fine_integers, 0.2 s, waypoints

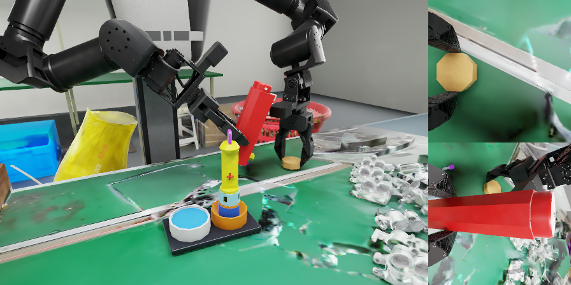R 293 110 143, 16 72 -68, 96 -28 -7, 47. L 256 316 19, -1 0 -100, -91 -41 1, 58. Camera 835 -222 366, -85 39 -34, 42 91 -2
29271,11015,14329,-20020,-14546,-8076,4695,25571,31569,1927,26367,-17025,-138,5784

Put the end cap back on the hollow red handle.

29309,11070,14424,-20020,-14546,-8076,3106,26870,31252,6184,25782,-17107,-182,4174
